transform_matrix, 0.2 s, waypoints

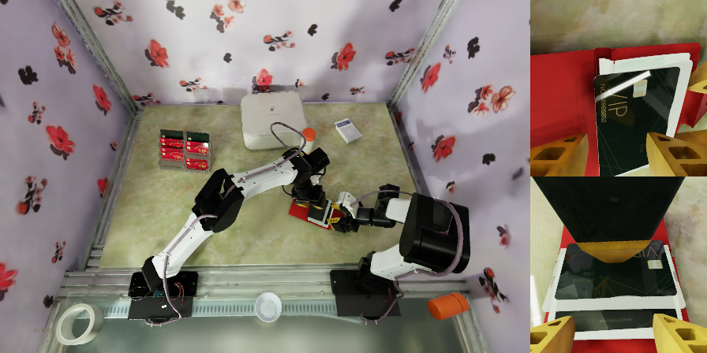R 218 -237 23, 32 76 -57, 92 -40 -1, 50. L 247 -172 30, -19 -40 -90, -33 -84 44, 37. Camera -113 -2 851, 50 -1 -86, -1 -100 0
right matrix: 0.239 0.916 0.322 0.218 0.515 -0.401 0.758 -0.237 0.823 -0.015 -0.568 0.023; gripper: 0.050
left matrix: 0.926 -0.328 -0.186 0.247 -0.376 -0.838 -0.395 -0.172 -0.026 0.436 -0.900 0.030; gripper: 0.037

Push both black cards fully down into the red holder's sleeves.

right matrix: 0.236 0.919 0.316 0.219 0.514 -0.394 0.762 -0.237 0.825 -0.018 -0.565 0.023
left matrix: 0.927 -0.333 -0.173 0.245 -0.375 -0.830 -0.412 -0.182 -0.007 0.446 -0.895 0.032; gripper: 0.036
